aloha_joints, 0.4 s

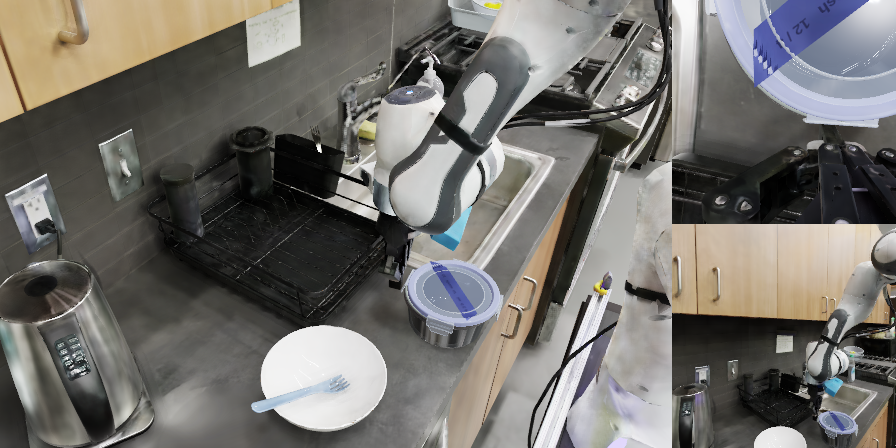R joints 21 0 -32 -159 -3 159 -17, 380 -78 60, -1 -2 -100, -14 99 -2, 0. Camera 107 600 726, 40 -69 -60, -87 -50 0
[0.359, 0.001, -0.558, -2.767, -0.059, 2.781, -0.293, 0.00]

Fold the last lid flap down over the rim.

[0.378, -0.002, -0.567, -2.783, -0.005, 2.800, -0.338, 0.00]
